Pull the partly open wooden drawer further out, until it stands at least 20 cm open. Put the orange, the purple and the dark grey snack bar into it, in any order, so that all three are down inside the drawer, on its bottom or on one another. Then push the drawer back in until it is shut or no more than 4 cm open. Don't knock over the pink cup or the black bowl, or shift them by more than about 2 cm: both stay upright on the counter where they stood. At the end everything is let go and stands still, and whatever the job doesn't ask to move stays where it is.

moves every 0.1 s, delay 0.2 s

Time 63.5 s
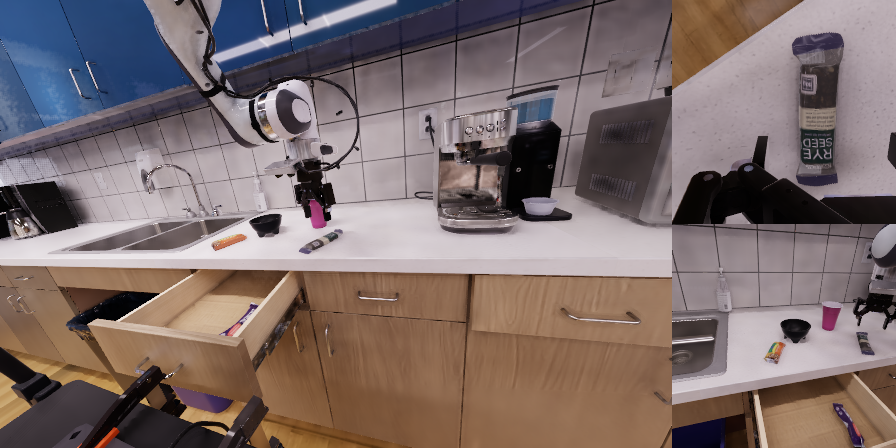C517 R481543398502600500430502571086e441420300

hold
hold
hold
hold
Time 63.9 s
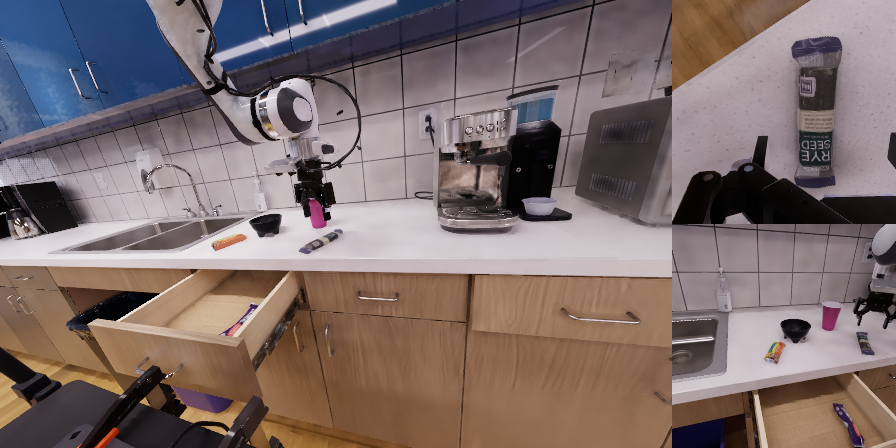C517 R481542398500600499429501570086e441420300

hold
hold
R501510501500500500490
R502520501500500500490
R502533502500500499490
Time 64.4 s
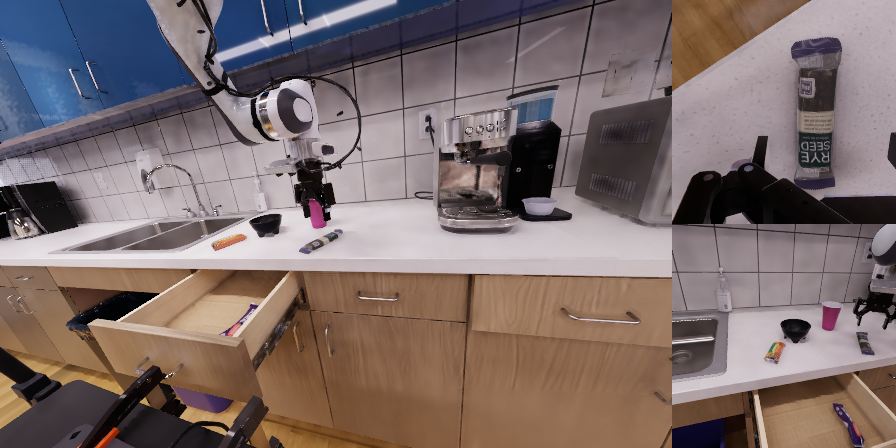C517 R481543398500600499429501570086e442420300

R503542504
R503540505
R503534506
R503526506
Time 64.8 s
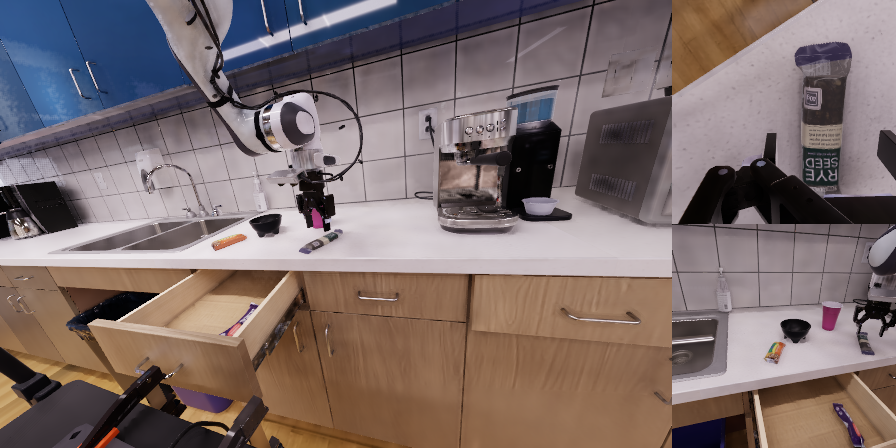C517 R481551397500600497429502570075e443423303

R503519506
R503513505
R503510505
R503506504503500499460
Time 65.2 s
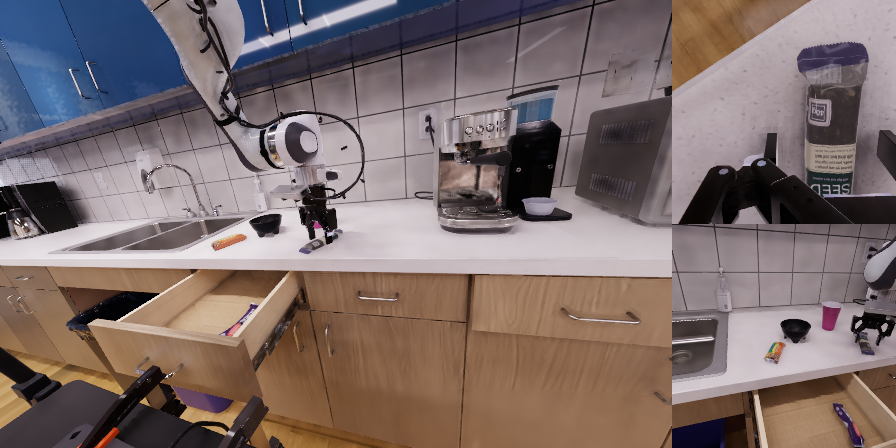C517 R481559397499600497429502570074e444427307

R503504504502500499460
R502502504502500499460
R502502503502500499460
R500504501502500499460
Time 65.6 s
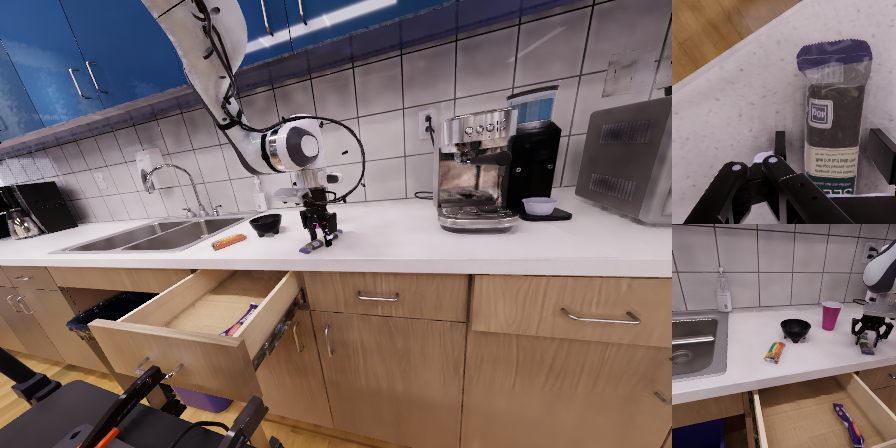C517 R481561398500600498429501570058e445428308

R499505500501500499460
R499496500501500499460
R499488500501500499460
R499474500
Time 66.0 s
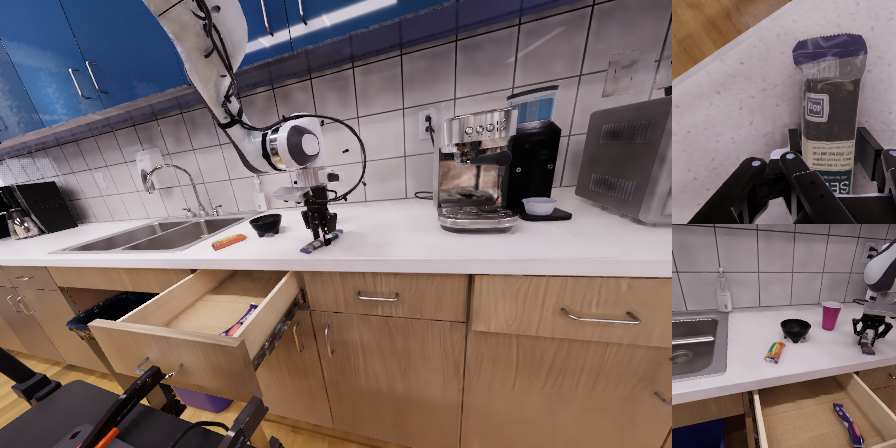C517 R482560398500600498429501571045e445428308

R499461499
R499454499
R498453496
R497464494
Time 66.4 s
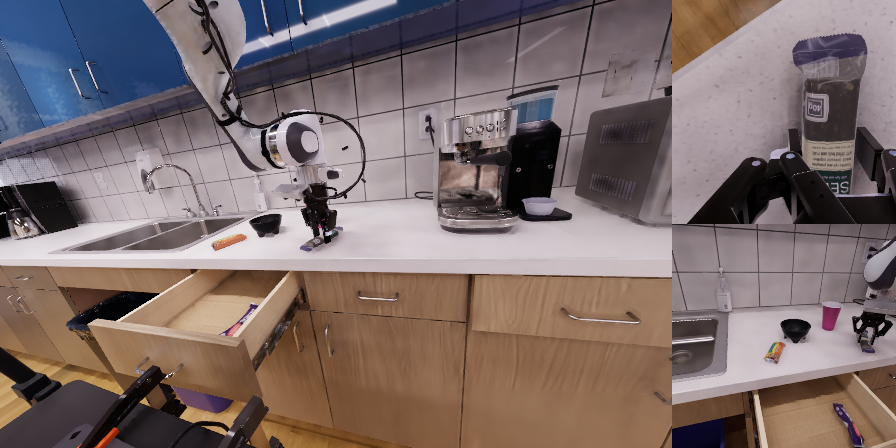C517 R482557399500600500429500571045e444427307

R497475492
R496484492
R496489492
R496490492
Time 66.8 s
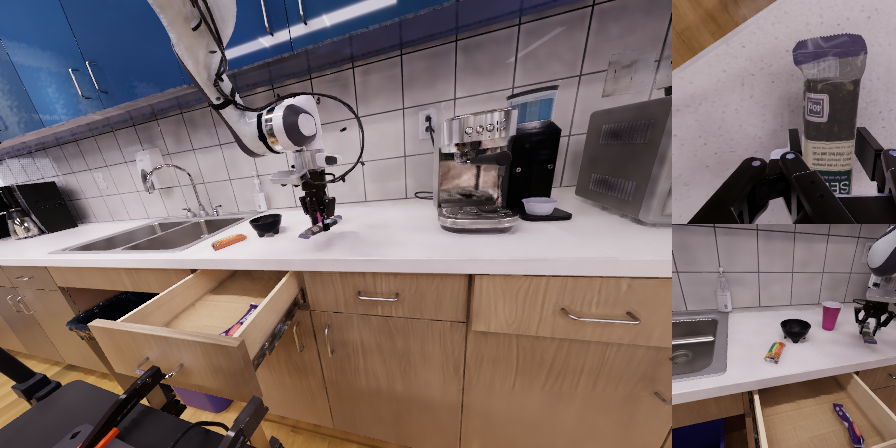C517 R482549400501600501429500571045e443424304

R497490492
R497490493
R498491494
R499494495
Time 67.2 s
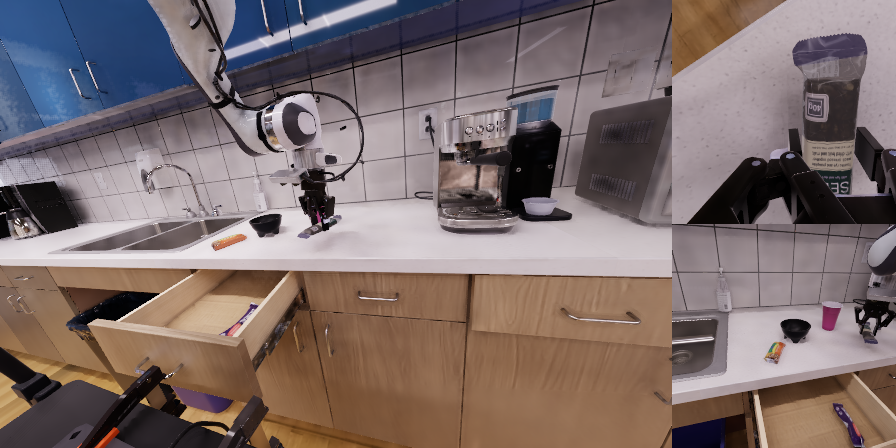C517 R482548399500600500429500570045e443423303

R500498496
R501501498
R501502499
R501502501
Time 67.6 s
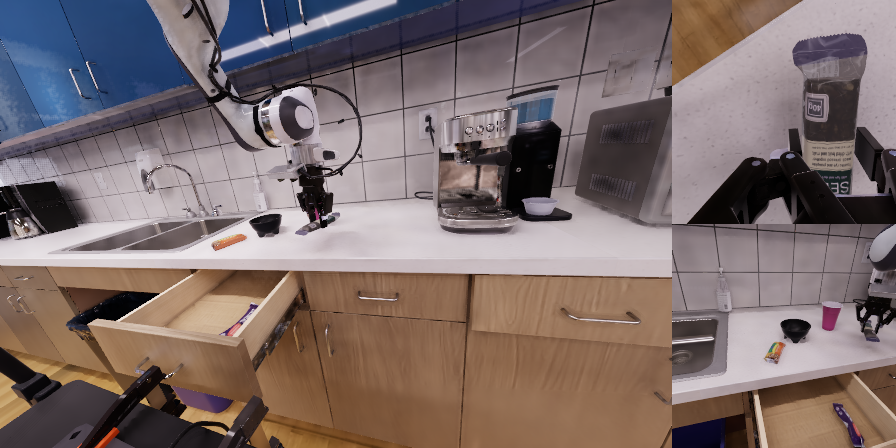C517 R481546398500600499429501570045e442422302

R501501502
R501501503
R501501503
R501501503
R501501503
R501501503
R501501503
R488501500501499500490
R474501496501497500490
R452501490501495500490
R434500484501493500490
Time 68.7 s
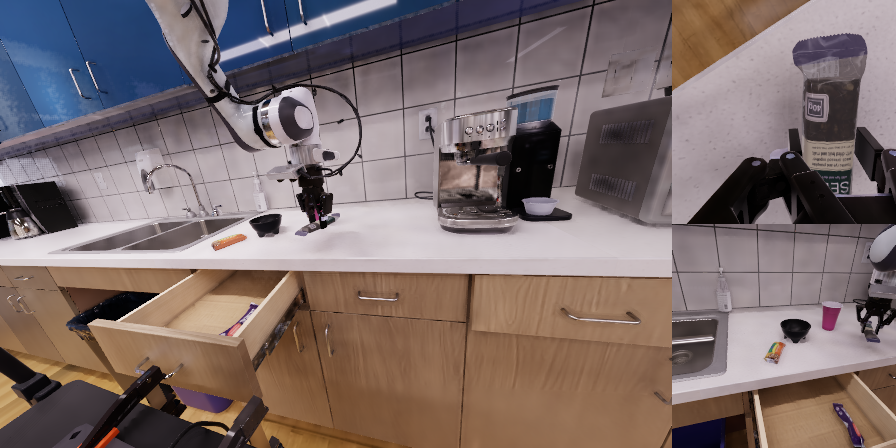C517 R480547398500600499429501570045e441421302

R423497477501492500490
R420495472501491499490
R422493467501491499490
R426493463501491498490
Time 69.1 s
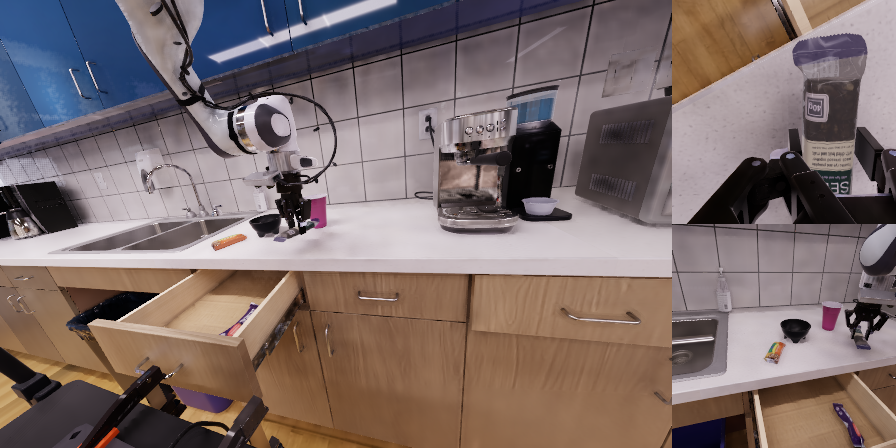C517 R462548396499600499424500565045e436418300

R430494460501491498490
R432494457501491498490
R433495455501491498490
R435495454502490498490
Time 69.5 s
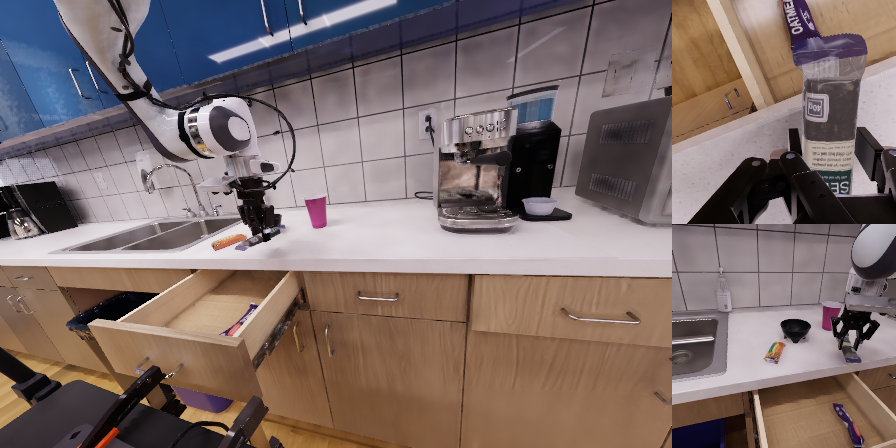C517 R441548389499600498419500558045e429413294

R437499455502490497490
R440503456502490497490
R452519464502490498490
R464534472502490498490
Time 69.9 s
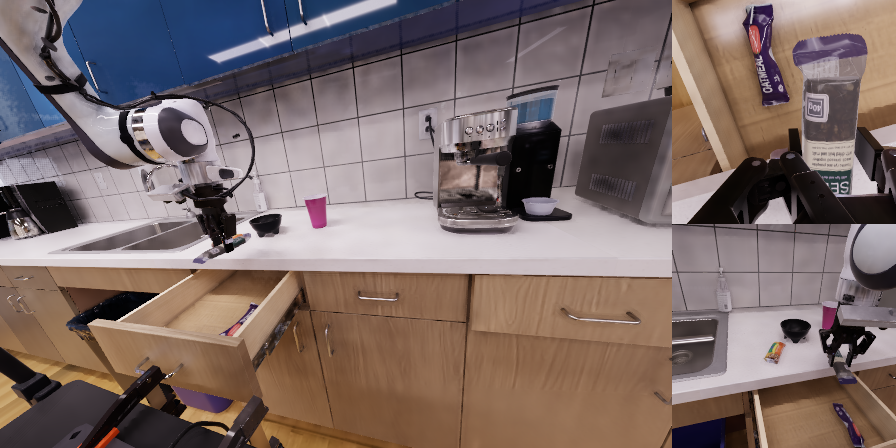C517 R419548378499600498413500550045e423409287

R482553484502490498490
R493567494501490499490
R499577502501490499490
R501582506500490500490
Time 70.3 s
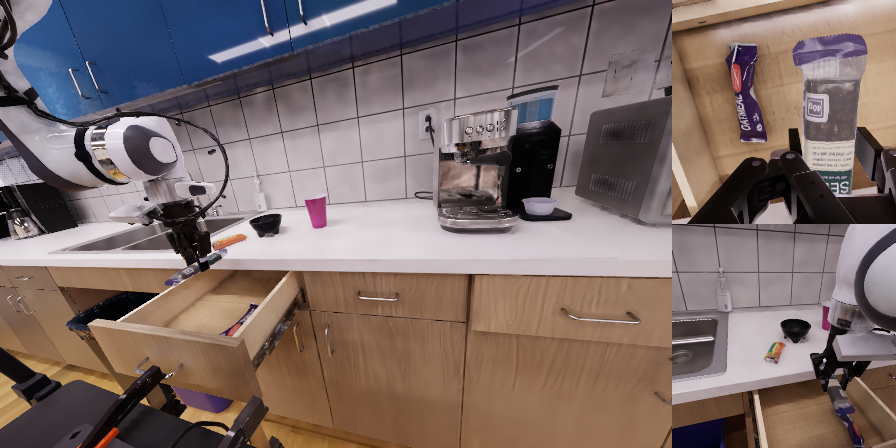C517 R405555368500600499409501541045e420408286

R500581508500493500490
R498578510500495500490
R497566511501497500490
R496555511
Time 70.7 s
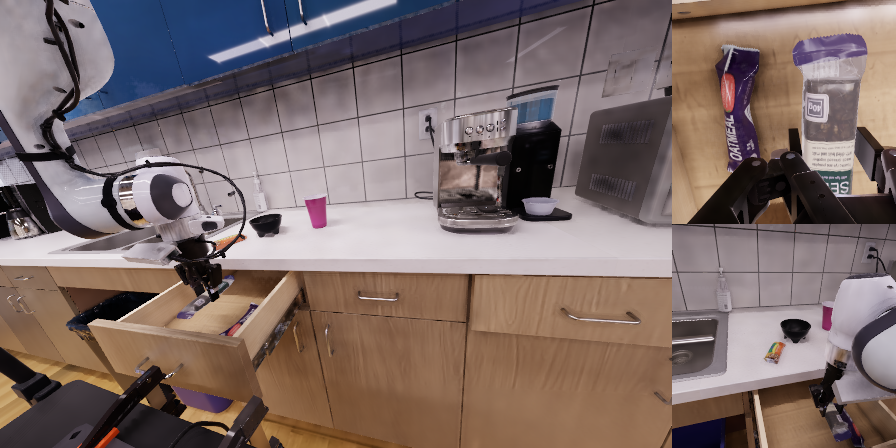C517 R406579366501600499406501533045e420419303

R496541510
R496531509
R497520508501499500517
R497513507501499500517
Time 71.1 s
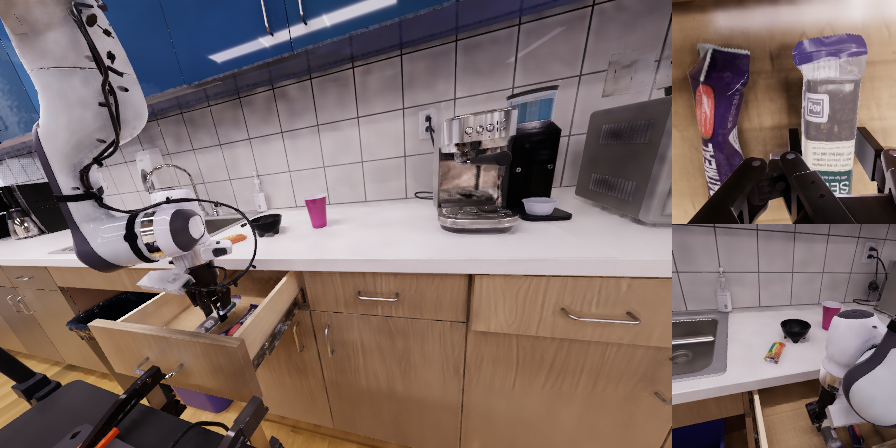C517 R406594367501600499405501531045e418430314

R497507506501499500517
R497504506501499500511
R497503505
R497503504
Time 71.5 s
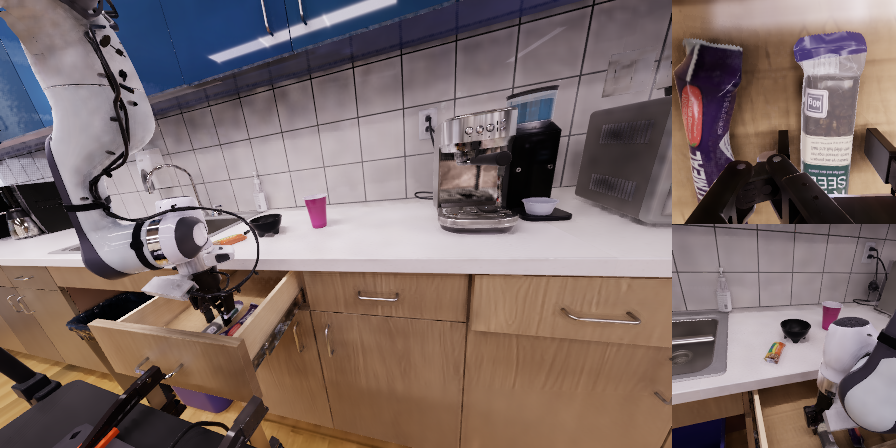C517 R406598368501600499405501531060e417434317

R498504503
R498504502
R498503501
R499502501
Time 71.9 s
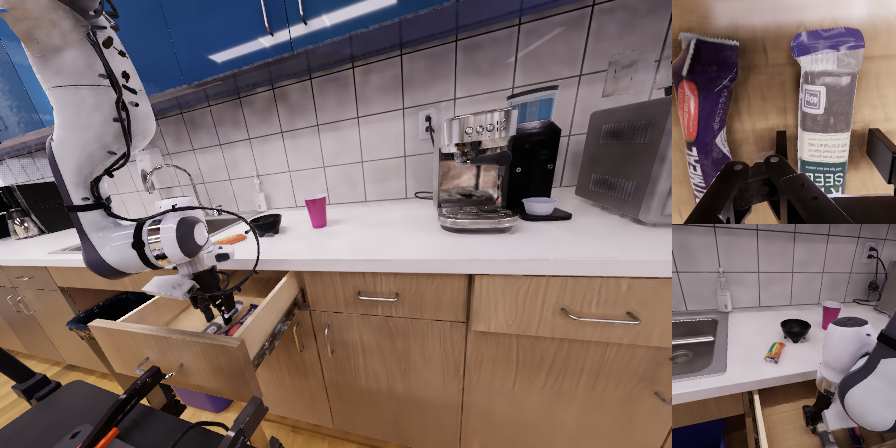C517 R405598369501600499405501531062e417434317

hold
hold
hold
hold
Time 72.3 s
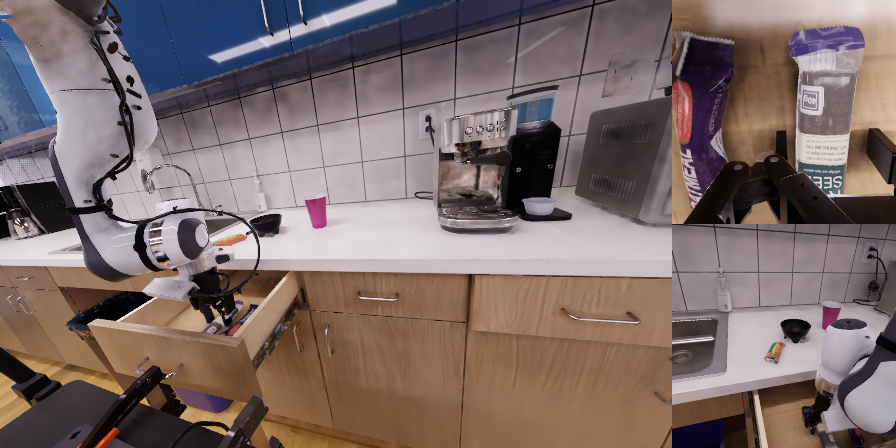C517 R405599369501600500405501530062e417434317

hold
R500486499
R500473499
R500450499500501500500
R500430496499502500500
R502416490498506500500
R503408486498509500500
R504407483497512500508
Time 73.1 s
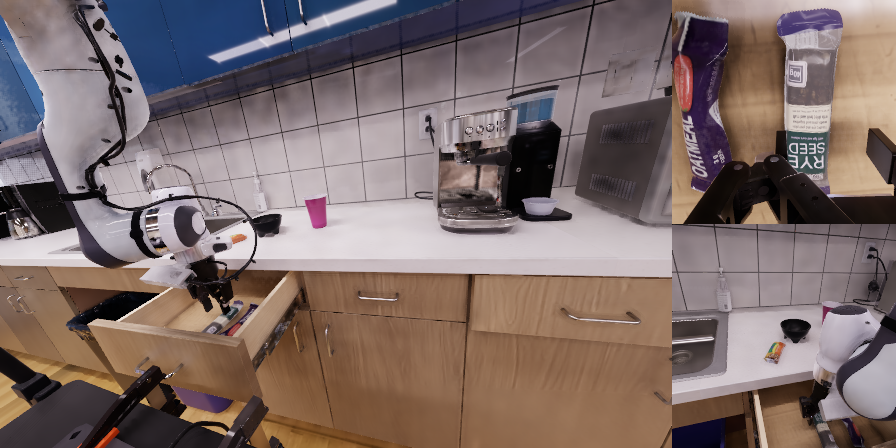C517 R404592372501600502405500531062e418430314

R503408482497513500508
R500418493497513501510
R498428504498514501500
R494447524497514501507
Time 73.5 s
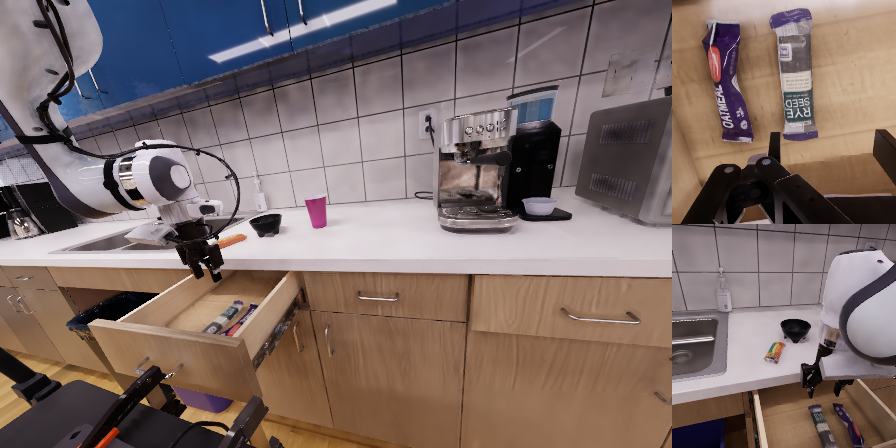C517 R405564374502600502409501541070e419414297

R491464542497513501500
R487479558497513502507
R484490568496512502500
R482498573496512502506
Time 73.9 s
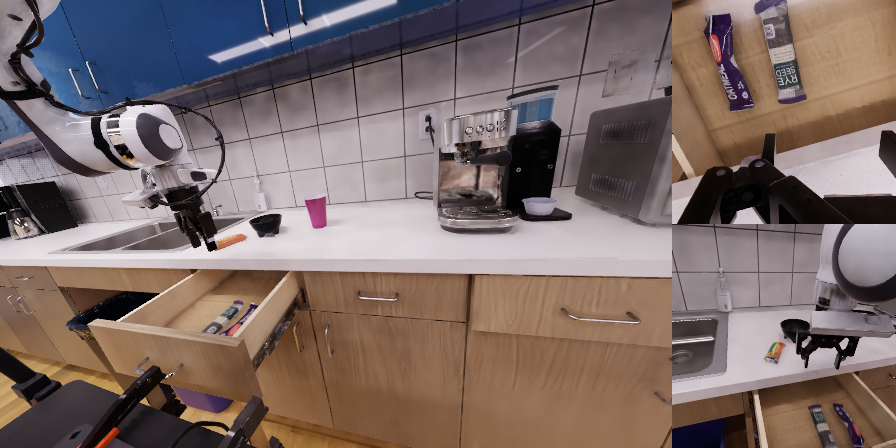C517 R404546383503600503415501553077e419410289

R481502576496512502500
R482502578496511502506
R483501578496511501500
R485501566496509501500
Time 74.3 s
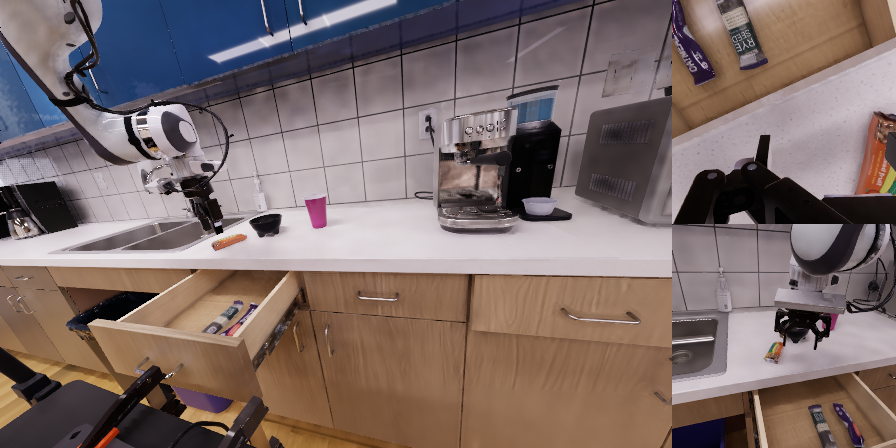C517 R400543403502600503422499563084e418417300

R487501555496508501500
R490502534496505501500
R492502519496502501500
R494501507497501501500
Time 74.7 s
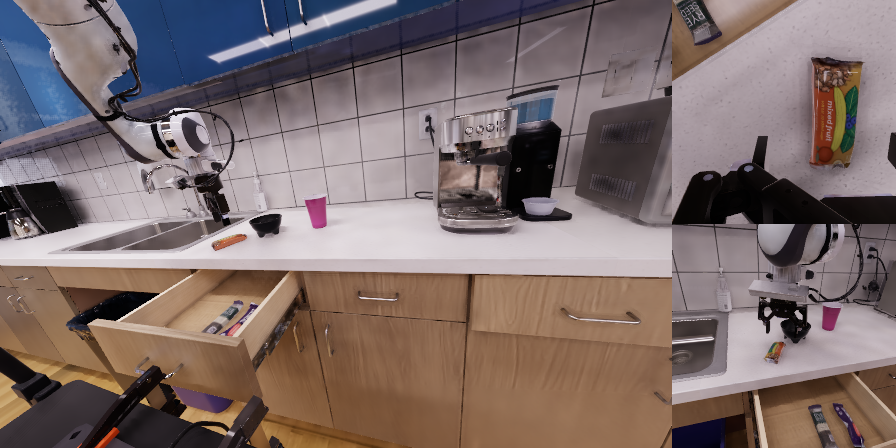C517 R397542422502600502429500570087e416428312

R495499501497500501500
R496498498497500501500
R497497496497500501500
R497498497
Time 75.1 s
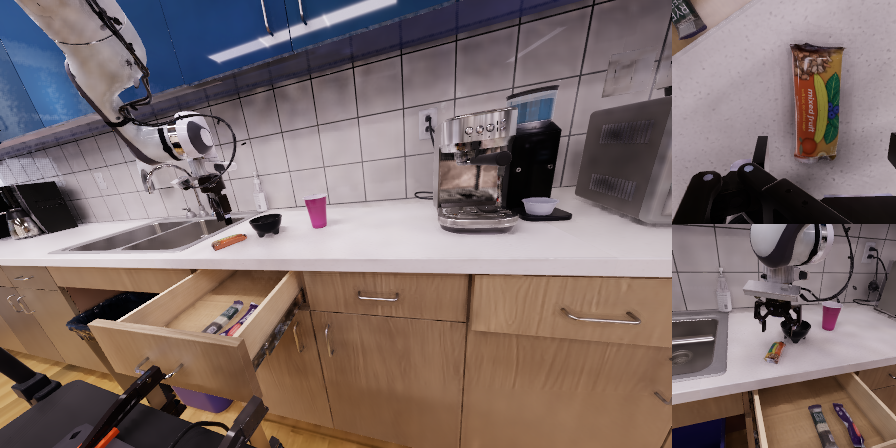C517 R396543426502600502430500571087e415432315

R497500498
R497501499
R498501499
hold
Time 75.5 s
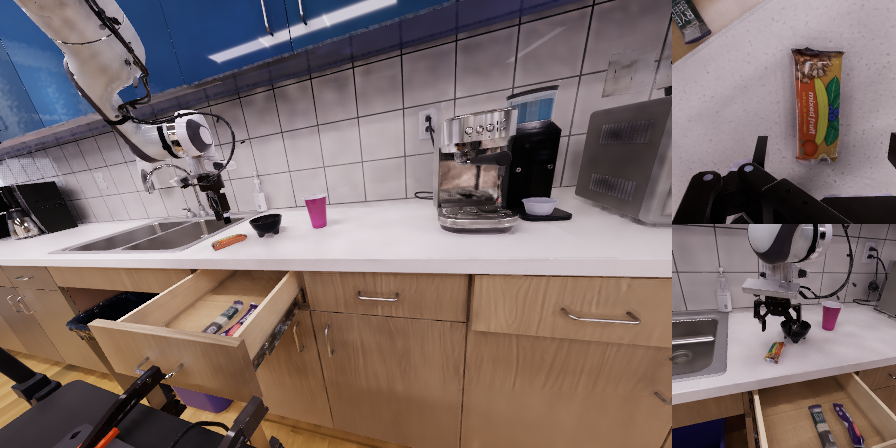C517 R396542425502600500430501571087e415432315

hold
hold
hold
R501510500500498500489
R501520500500498500489
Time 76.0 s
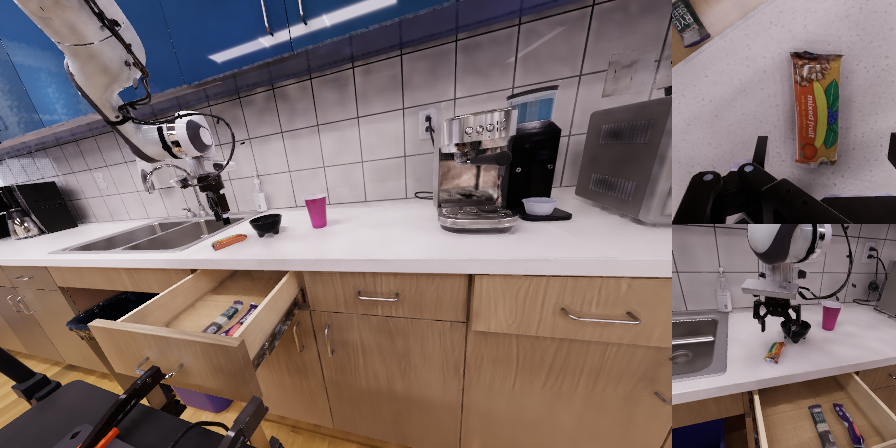C517 R395543425501600499430501572087e415432315

R500533500500498500490
R500542502
R499539504
R499534505
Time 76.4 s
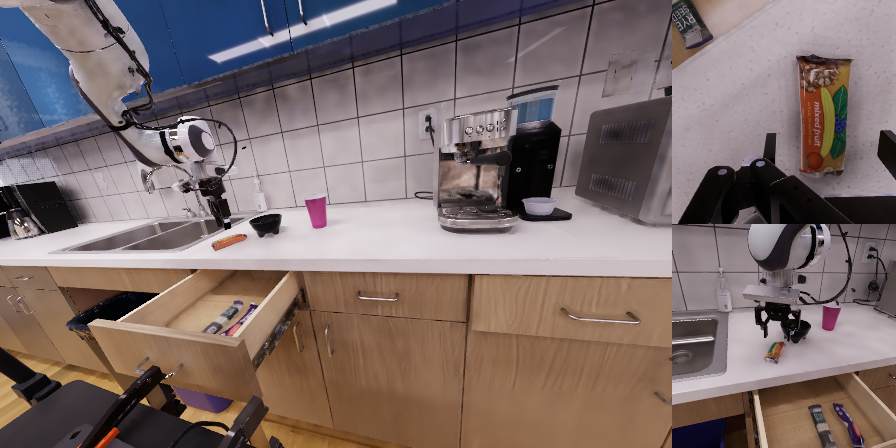C517 R396548424501600498429503571075e415434317

R499525505
R500519506503499500500
R500513506503499500500
R500510506503499500500
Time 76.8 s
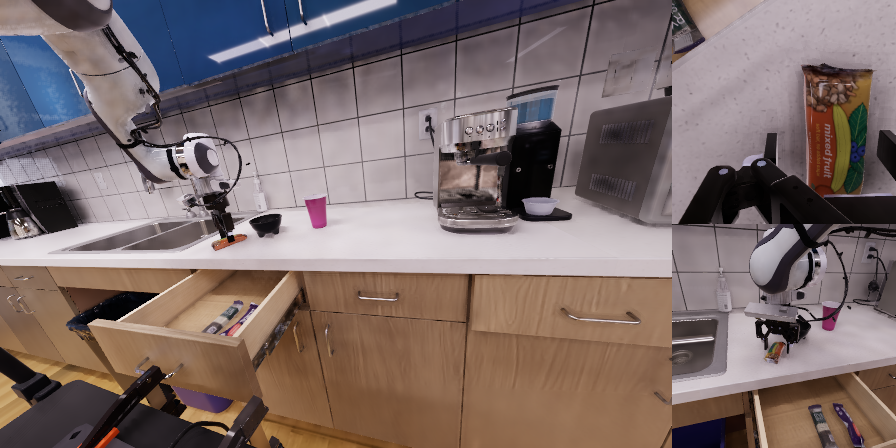C517 R396558424501600497429503571075e414439320

R500506506503499500460
R499504506503499500460
R499502505503499500460
R500502505502499500460
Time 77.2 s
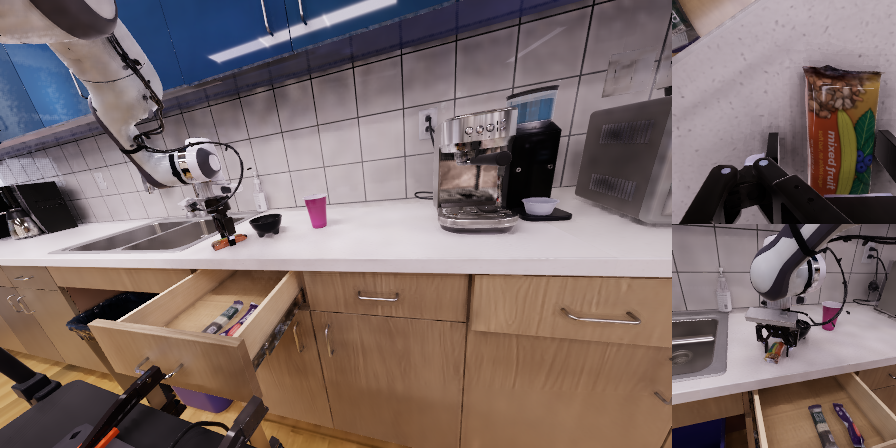C517 R396561424501600497429503570068e414440321

R501503503502499500460
R502504501501499500460
R501496501501500500460
R501489500501500500460
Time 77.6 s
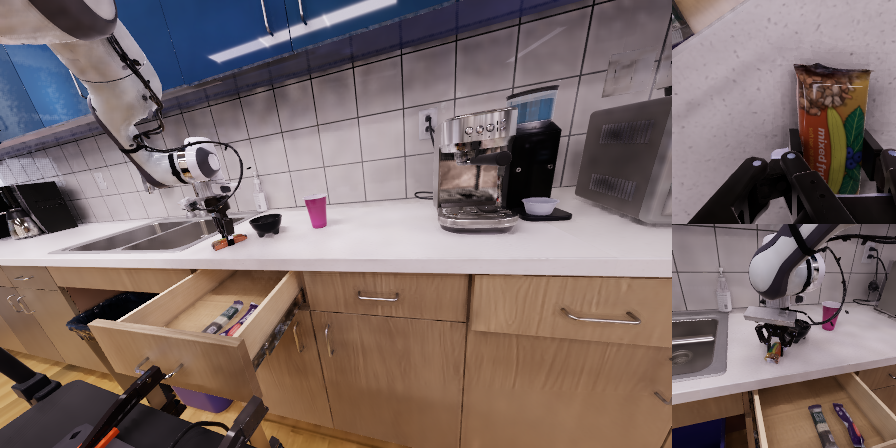C517 R395560425501600498429502570044e414440321

R499475499
R496462498
R496455497
R496452494
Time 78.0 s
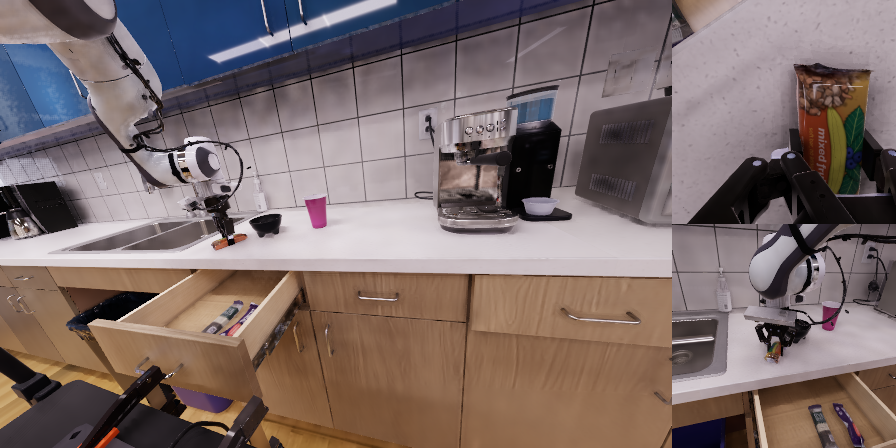C517 R395559425501600499428501570044e414440320

R496463492
R496475491
R497485490
R497491490
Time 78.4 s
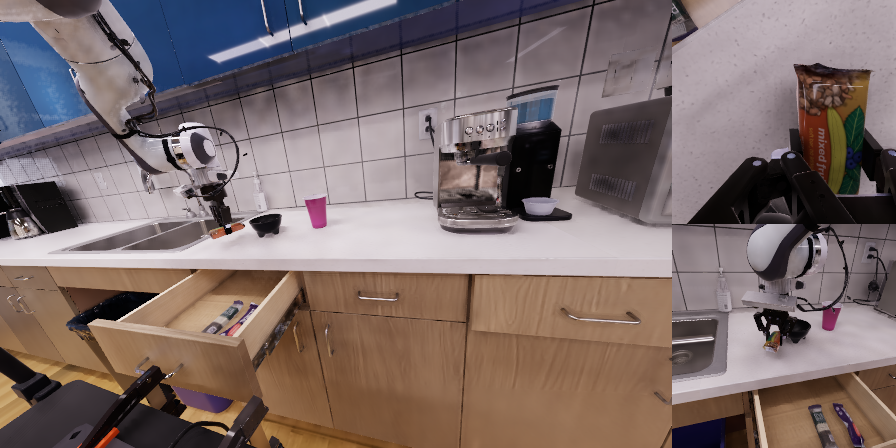C517 R395549427501600501428500570044e414436318

R497492490
R497492491
R498492493
R499494495
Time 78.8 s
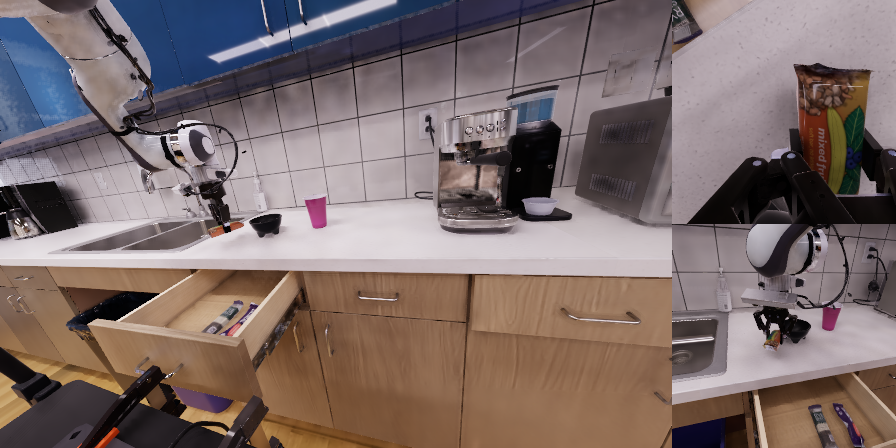C517 R395549426501600500428501570044e414435318

R500497497
hold
hold
R500502501
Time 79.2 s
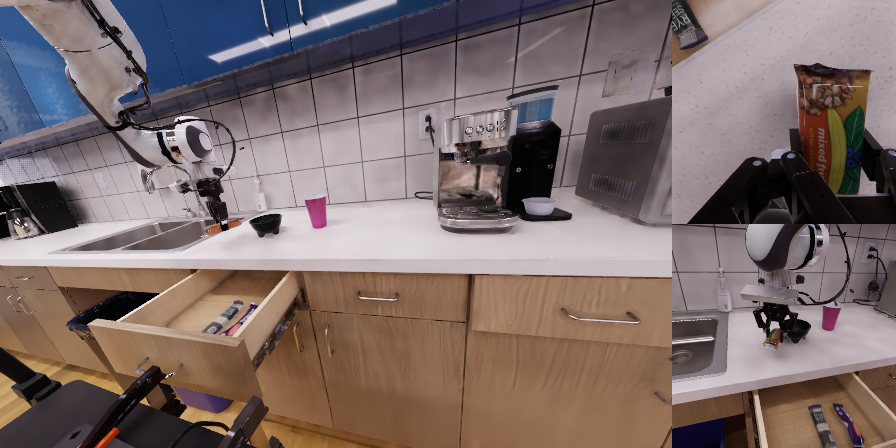C517 R394546424501600499428501569044e414433316

R500502502
R500501502
R500501502
R500501502
R500501502
R500501502
R500501502
R498501490501498500490
R496501477501495500490
R493500455501491500490
